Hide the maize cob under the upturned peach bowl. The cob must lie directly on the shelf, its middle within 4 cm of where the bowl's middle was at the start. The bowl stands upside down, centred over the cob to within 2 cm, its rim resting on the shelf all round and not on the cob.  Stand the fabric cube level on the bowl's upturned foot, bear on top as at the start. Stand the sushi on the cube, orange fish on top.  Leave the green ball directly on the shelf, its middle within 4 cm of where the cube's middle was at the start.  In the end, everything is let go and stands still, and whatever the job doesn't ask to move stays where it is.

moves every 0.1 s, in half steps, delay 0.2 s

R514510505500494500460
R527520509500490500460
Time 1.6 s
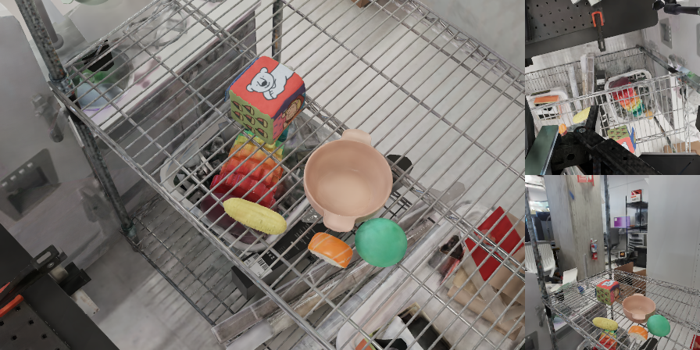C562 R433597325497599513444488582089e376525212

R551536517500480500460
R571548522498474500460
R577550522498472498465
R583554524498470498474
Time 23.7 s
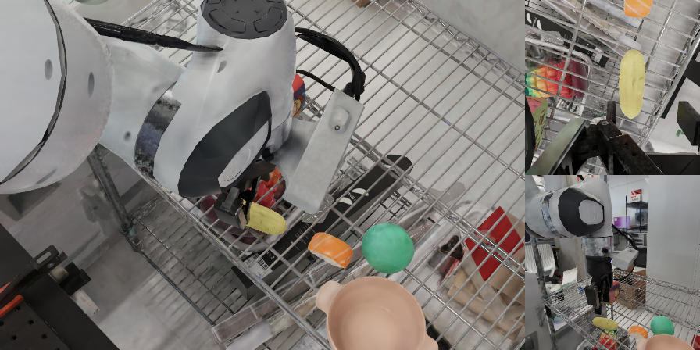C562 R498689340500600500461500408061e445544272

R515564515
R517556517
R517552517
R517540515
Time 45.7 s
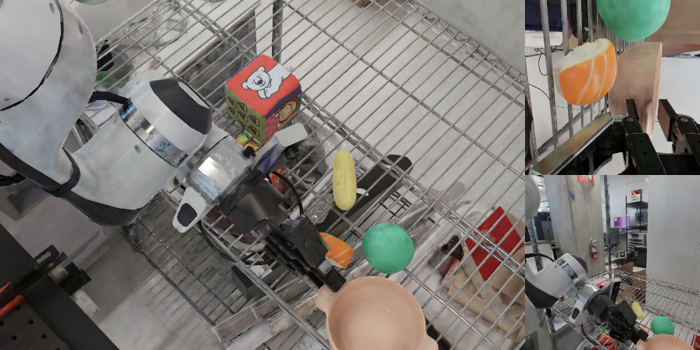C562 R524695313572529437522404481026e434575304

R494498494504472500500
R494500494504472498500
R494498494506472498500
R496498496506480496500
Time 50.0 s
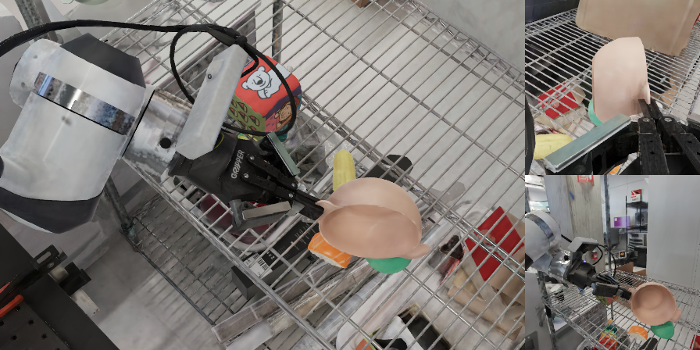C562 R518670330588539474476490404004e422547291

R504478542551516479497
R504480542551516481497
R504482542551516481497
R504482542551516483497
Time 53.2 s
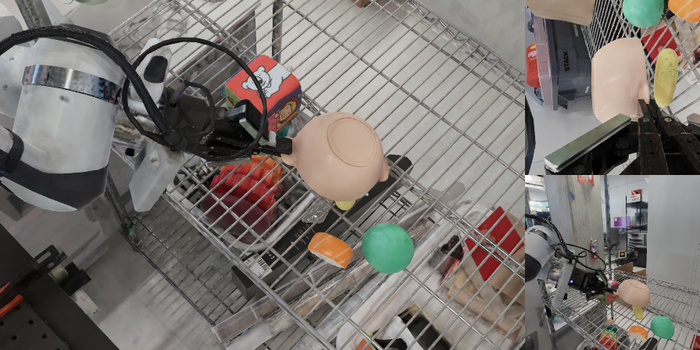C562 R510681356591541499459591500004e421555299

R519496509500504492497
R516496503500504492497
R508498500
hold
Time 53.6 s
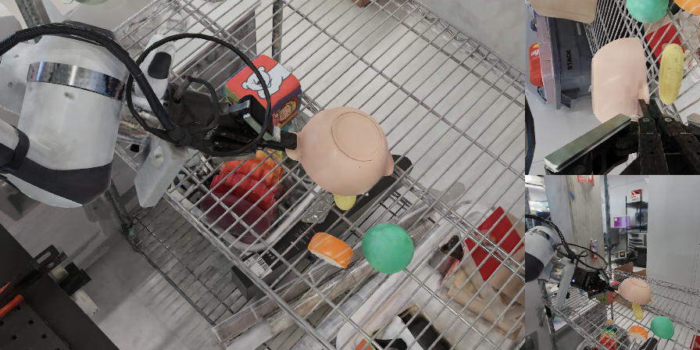C562 R512680357592539499461592501004e422556299

hold
R498496496
R498496496
R498498496
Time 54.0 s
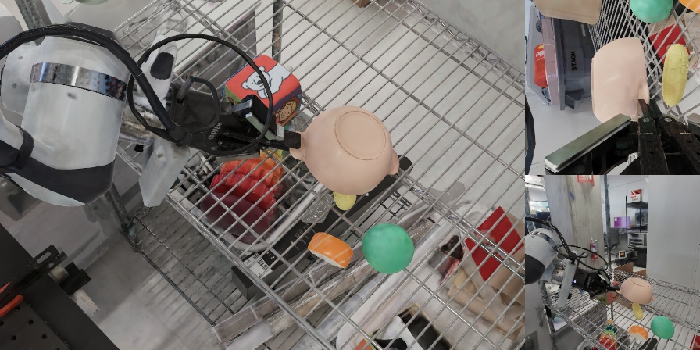C562 R512681358593537498463593501004e422557300

R498498496
R498498496
R498498496
R498498496
R498498496
R498498496
R498498496
R498498496
R498498496
R498498496
R498498496
R498498498
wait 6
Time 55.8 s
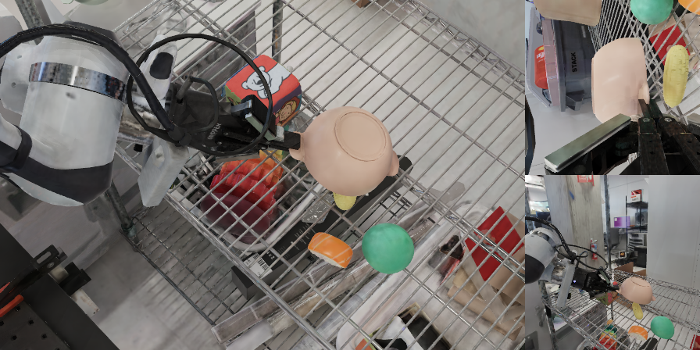C562 R512680357593537498463593501004e422557300

hold
R500516502
R502530504
R502548506
R504564508
R507574510
R511576513
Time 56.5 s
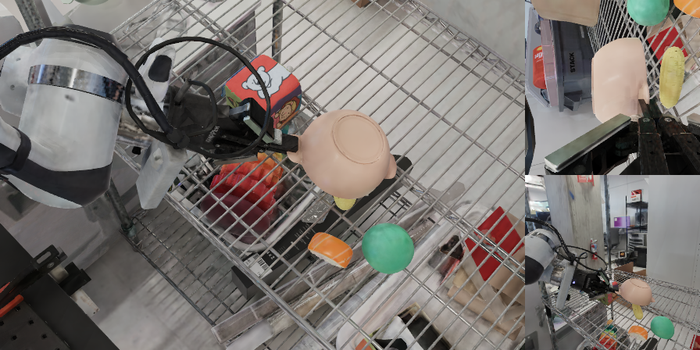C562 R511683356593538498462593500004e422558301

R513566517
R515556519
R515546519
R515540519
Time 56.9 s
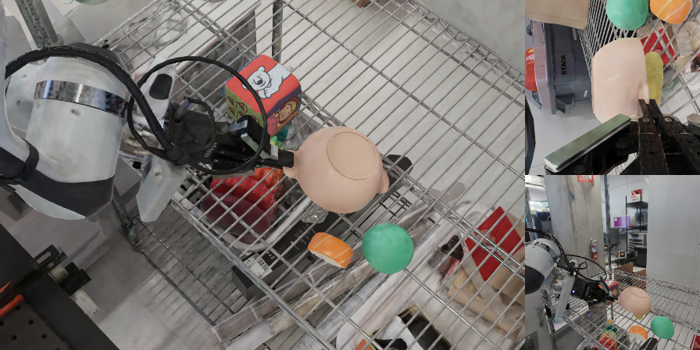C562 R511691355592538497462592500004e423563303

R515532519502498498514
R515526517502498498512
R515520517502498498511
R513518515
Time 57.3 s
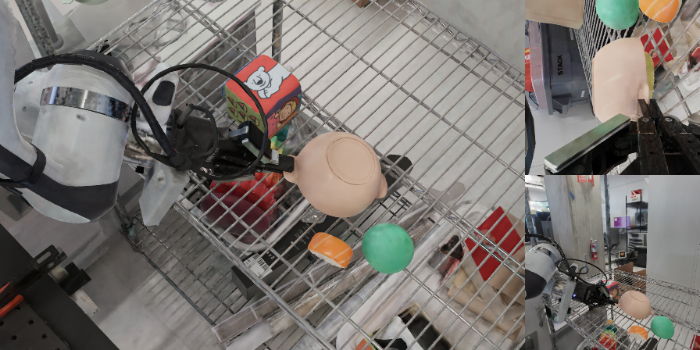C562 R511693356592538497462592500014e423565304

R513518515
R511518515
R511518513
R509514512
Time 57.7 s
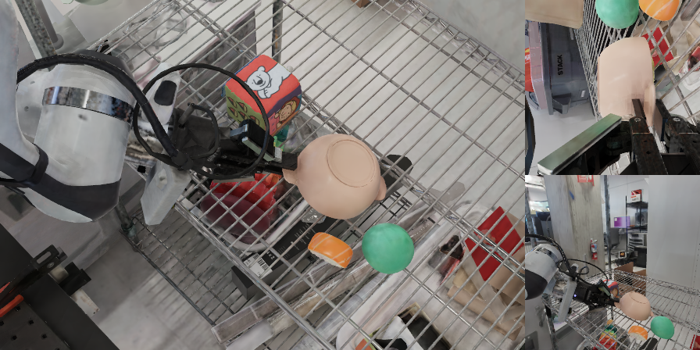C562 R511694356592538497462592501016e423567305

R504508508
R502502506
R500498504
R500496502500498508500
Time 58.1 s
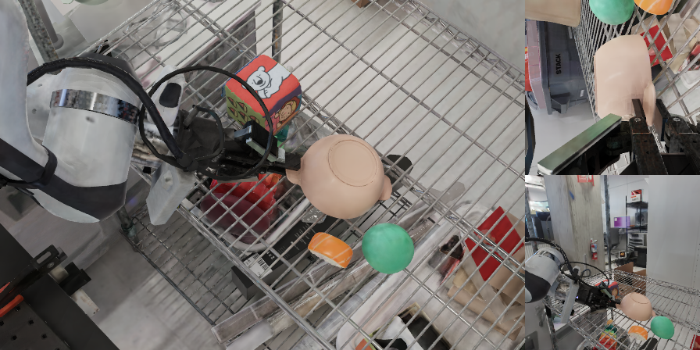C562 R513696358593538498462593501016e424569305

R500498500501500516500
R498506498499500524500
R496510496500500530500
R494512494498498534500
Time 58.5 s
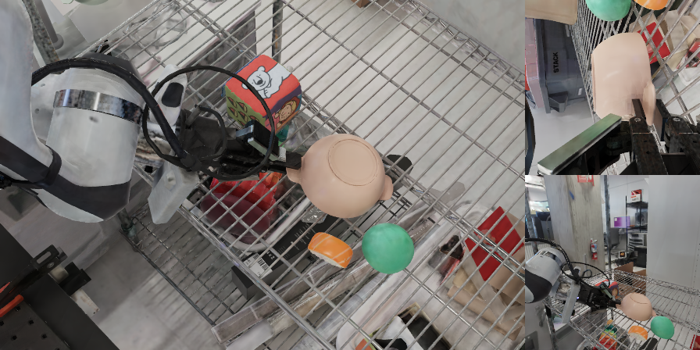C562 R513698359591541498459591502016e426569305

R490512495496498536500
R490508493496498534506
R490506493496500534506
R484502493496500530505
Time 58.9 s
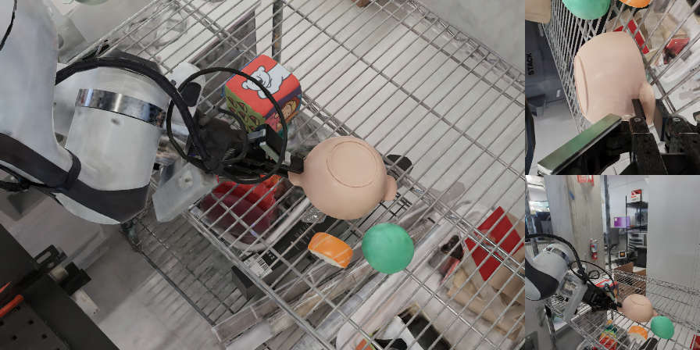C562 R513701359584554500446584503017e431567302

R478498495495500526500
R466494496495500520500
R458490496495500516500
R460488494495500512500
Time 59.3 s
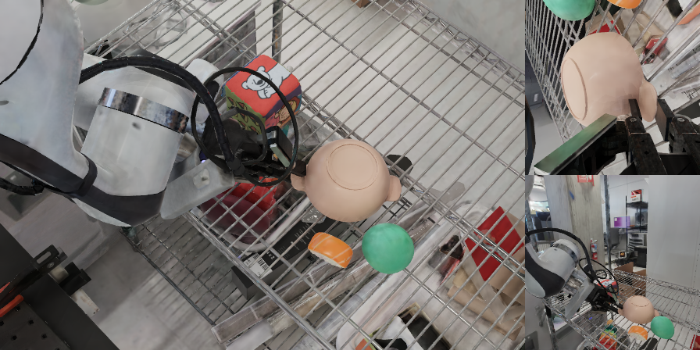C562 R513703359578563500437578503022e434566300

R455478490495500512500
R451466485495500512500
R457468482495500510500
R463470480495500510500
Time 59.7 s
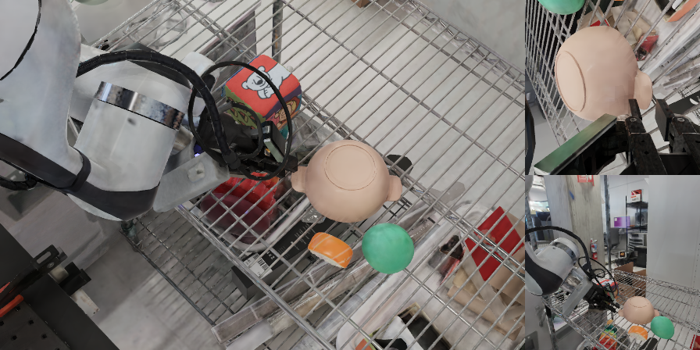C562 R510703360576565500435576503022e434565299

R471478478494500508500
R477484477494502508500
R479488477494502506500
R479490479494500506500
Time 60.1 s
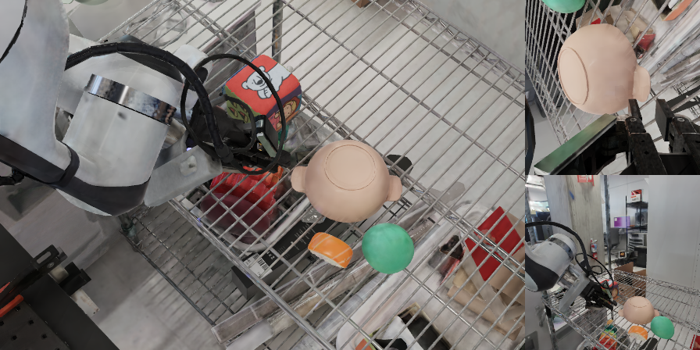C562 R508700361575566501434575503022e433562298

R481488483494500506500
R487488489
R494490494
R498496498
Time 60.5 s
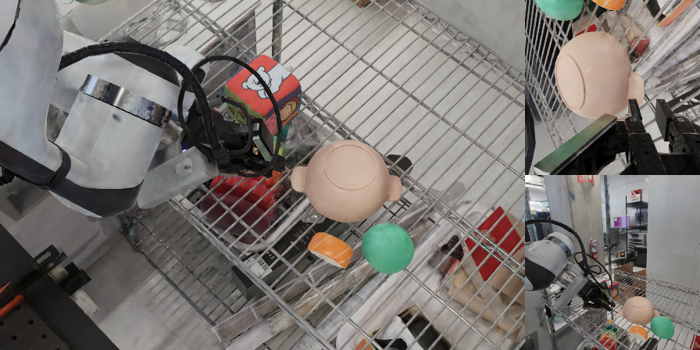C562 R505699358573569498432573502022e433560297

hold
R502506502
R504506502
R504504504
